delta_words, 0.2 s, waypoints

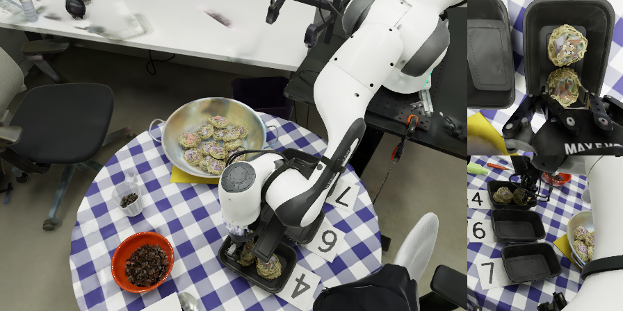R 27 914 370, 6 100 -2, -52 1 -85, 56. Camera 958, 0 80 60, 100 0 0

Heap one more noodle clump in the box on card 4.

R down 3 near 3 cw 1 tipleft 1 open 25
